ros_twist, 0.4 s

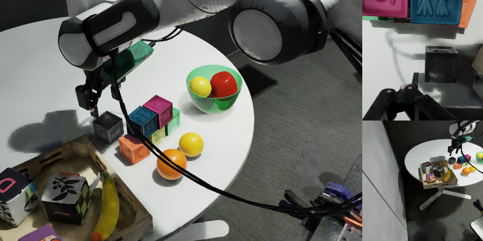R 751 -54 102, 0 -2 -100, -1 100 -2, 74. Camera 121 525 824, 42 -60 -68, -82 -57 0

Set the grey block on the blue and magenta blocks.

twist: {linear: {x: 0.001, y: 0.000, z: 0.002}, angular: {x: 0.02, y: 0.00, z: 0.02}}
gripper: {position: 0.075}
